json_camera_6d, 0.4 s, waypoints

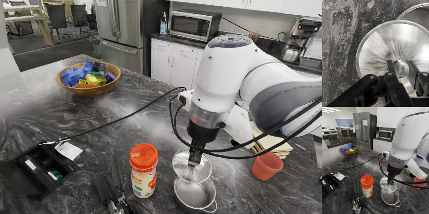R 96 157 497, -7 80 60, -33 55 -77, 23. Camera 526, 6 -81 -59
{"arm": {"position": [0.096, 0.157, 0.497], "rotation": [0.942, 0.250, -0.223, -0.328, 0.552, -0.767], "gripper": 0.023}}

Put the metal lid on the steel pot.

{"arm": {"position": [0.104, 0.157, 0.483], "rotation": [0.941, 0.239, -0.238, -0.333, 0.539, -0.774], "gripper": 0.007}}
